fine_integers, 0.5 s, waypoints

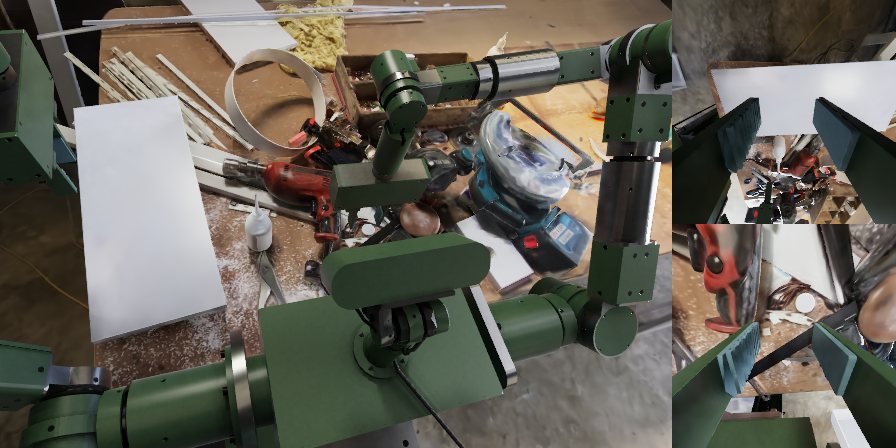R 346 -92 93, 1 -2 -100, -4 -100 2, 46. L 388 355 267, 1 0 -100, 100 6 1, 47. Base. Head 0 48. Camera -1 149 735, 46 -24 -85, -24 -96 14
34608,-9199,9336,31250,-667,159,4617,38785,35503,26712,21520,22739,142,4683,0,0,0,-1,8323

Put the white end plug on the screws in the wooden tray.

34075,-8859,8936,31401,-498,126,4167,38717,35558,26809,21571,22722,157,4652,-35,-29,7,-1,8291
